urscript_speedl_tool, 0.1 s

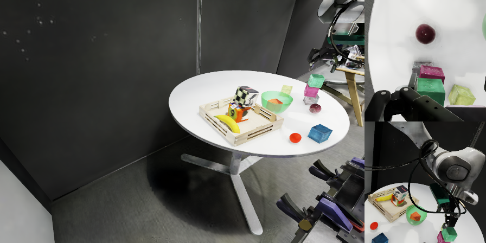R 663 317 838, -1 100 1, -95 -2 31, 88. Camera 525, -2 57 82, 100 4 0

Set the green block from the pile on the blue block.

speedl(in_tool([-0.077, -0.039, -0.009, 0.00, 0.00, 0.07]), a=5)
rq_move(0)
